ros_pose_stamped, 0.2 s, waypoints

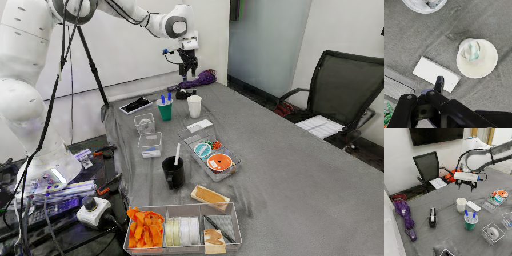R 680 201 240, 0 0 -100, 85 53 -1, 84. Camera 260 -731 621, 33 75 -57, 89 -44 -7
pose: {position: {x: 0.6799, y: 0.2011, z: 0.2405}, orientation: {x: -0.483, y: -0.876, z: 0.002, w: 0.001}}
gripper: {position: 0.0838}

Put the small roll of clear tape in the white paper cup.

pose: {position: {x: 0.6799, y: 0.2011, z: 0.2405}, orientation: {x: -0.484, y: -0.875, z: 0.002, w: 0.001}}
gripper: {position: 0.0834}
